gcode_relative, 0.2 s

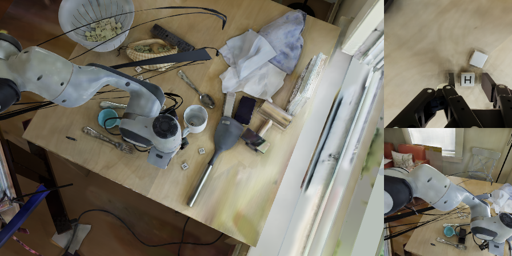R 635 -288 13, -1 1 -100, 100 -1 -1, 42. Camera 572 -611 1395, 12 26 -96, 92 -39 1

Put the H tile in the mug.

G91 G1 X-0.9 Y1.1 Z-2.1 A0.2 B0.1 C-0.1 S41.9
